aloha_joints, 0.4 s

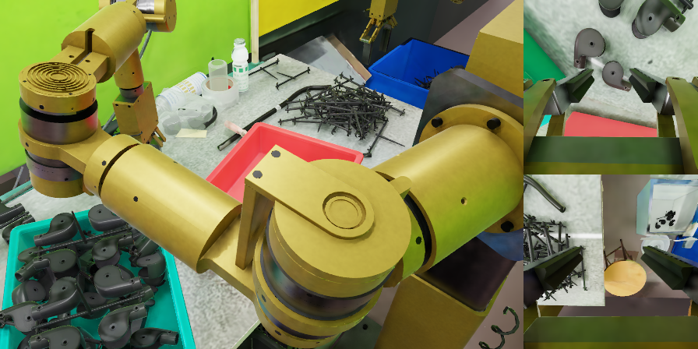R joints -35 37 74 -96 67 135 34, 424 -459 83, -2 1 -100, 2 -100 -1, 91. L joints -12 67 16 -64 -104 86 -85, 531 284 42, 0 0 -100, 50 -87 0, 60. Camera -78 635 670, 48 -56 -67, -76 -65 1
[-0.202, 1.174, 0.276, -1.122, -1.813, 1.494, -1.483, 0.66, -0.612, 0.652, 1.295, -1.672, 1.167, 2.358, 0.593, 1.00]

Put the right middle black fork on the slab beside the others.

[-0.288, 1.184, 0.235, -1.307, -1.875, 1.502, -1.707, 0.66, -0.612, 0.652, 1.295, -1.672, 1.167, 2.358, 0.593, 1.00]
